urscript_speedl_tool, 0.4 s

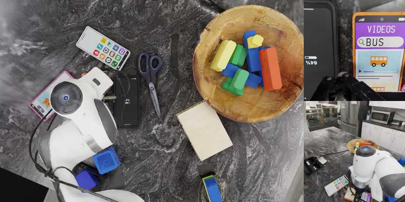R -181 954 -2, -2 100 -1, -100 -2 -2, 76. Camera 972, 0 100 -1, 100 0 0

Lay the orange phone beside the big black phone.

speedl(in_tool([0.001, 0.001, 0.000, 0.00, 0.00, 0.00]), a=5)
rq_move(151)
